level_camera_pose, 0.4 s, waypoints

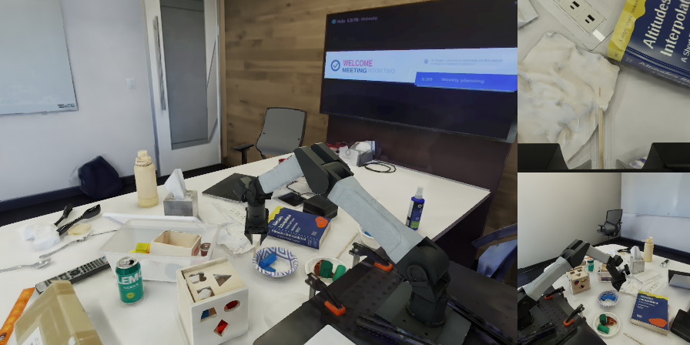R 8 586 901, 4 87 49, 100 0 -7, 27. Camera 642, 1 34 94, 100 -3 0
R502647475504587549600500493027

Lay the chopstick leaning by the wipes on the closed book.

R502655479504587548600499494028
